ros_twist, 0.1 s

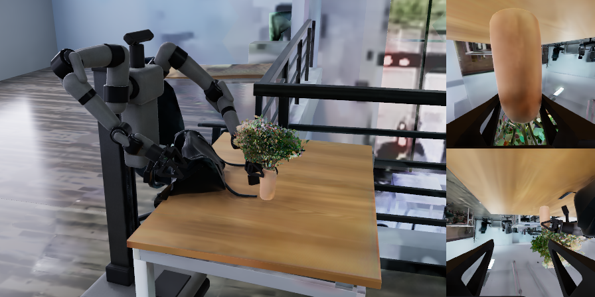R 319 -304 195, 81 22 -54, -27 96 0, 89. L 572 -90 137, 73 -65 -21, 66 75 0, 57. Camera 971 -1646 817, -33 88 -34, 94 35 0

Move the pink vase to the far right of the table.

right_twist: {linear: {x: 0.000, y: 0.000, z: 0.000}, angular: {x: 0.00, y: 0.00, z: 0.00}}
right_gripper: {position: 0.090}
left_twist: {linear: {x: 0.025, y: -0.142, z: -0.005}, angular: {x: -0.01, y: 0.04, z: -0.11}}
left_gripper: {position: 0.017}
